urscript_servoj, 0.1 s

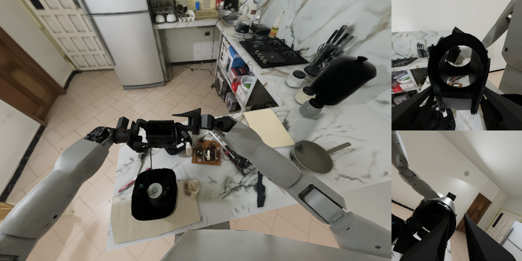R joints -29 -26 49 99 -28 31 44, 467 143 352, -17 92 35, 83 -6 56, 30. L joints -5 55 -7 -105 51 -6 73, 442 229 282, 2 -100 0, -100 -2 -7, 79. Torso joints -39. Base. Head 0 56. Camera 161 62 734, 56 1 -83, 1 -100 0
servoj([-0.4991, -0.4451, 0.8472, 1.7213, -0.4948, 0.5427, 0.7631]) # right
rq_move(170) # right
servoj([-0.0896, 0.9521, -0.1175, -1.8337, 0.8956, -0.0972, 1.2661]) # left
rq_move(31) # left
set_torso([-0.039])
set_base([0.000, 0.000, 0.0000])
set_head([0.0000, 0.9788])

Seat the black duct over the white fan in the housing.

servoj([-0.4917, -0.4860, 0.8297, 1.7025, -0.5392, 0.5911, 0.8051]) # right
rq_move(165) # right
rq_move(145) # left
